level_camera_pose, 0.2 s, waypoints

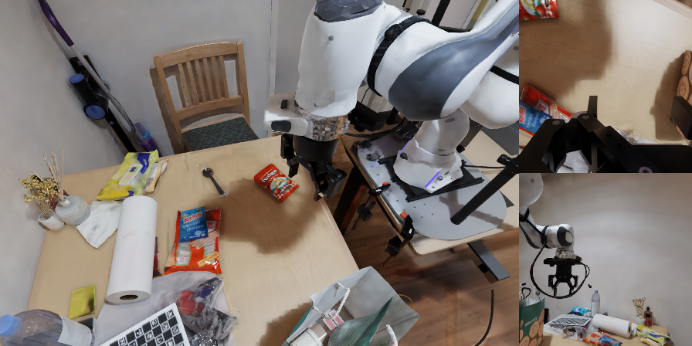R 95 455 341, 0 100 2, 62 2 -79, 71. Camera 788, 0 77 64, 100 0 0
R524614335500600502562502421071

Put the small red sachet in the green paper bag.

R520619341501600500563500422070
